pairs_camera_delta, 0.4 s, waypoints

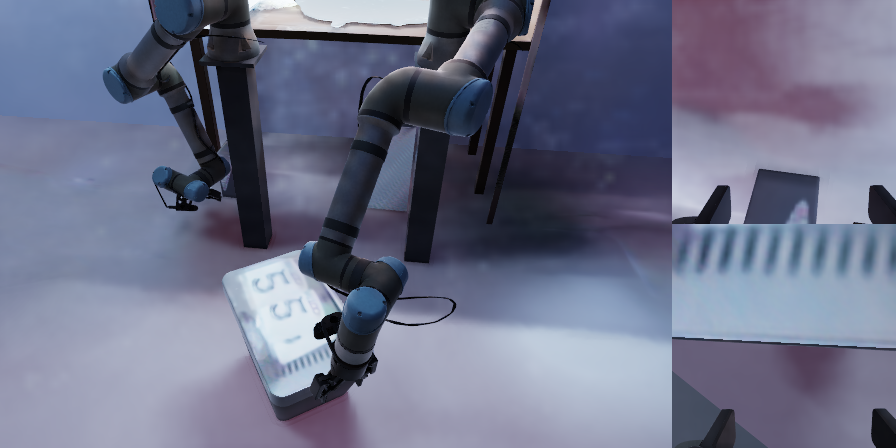R 8 370 1068, -15 71 69, 86 -25 44, 87. L -512 -103 1972, 31 23 92, -95 -3 32, 88. Camera 1230, 0 -78 -63

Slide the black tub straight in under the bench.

R: position x=-13 y=+24 z=+26 rotation rx=-1.2 ry=+0.3 rz=+6.0 grip=+1 | L: position x=+0 y=+0 z=+0
